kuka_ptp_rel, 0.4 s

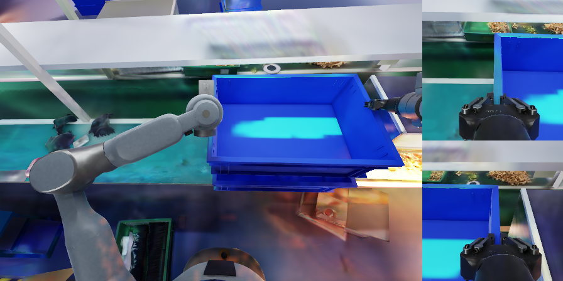R joints 91 41 -143 66 122 -37 -16, 658 -556 381, 68 0 -74, -1 -100 0, 12. L joints -54 -64 64 -91 -159 23 -78, 633 39 376, 64 0 -77, 0 -100 0, 12. Camera 136 -12 979, 51 7 -86, 4 -100 -6

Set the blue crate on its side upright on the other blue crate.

R: PTP_REL {A1 -0.96, A2 -0.51, A3 -0.36, A4 0.67, A5 0.22, A6 2.10, A7 0.45}
R: GRIP(0.0)
L: PTP_REL {A1 1.29, A2 0.02, A3 0.60, A4 -0.79, A5 1.58, A6 -1.30, A7 0.87}
L: GRIP(0.0)
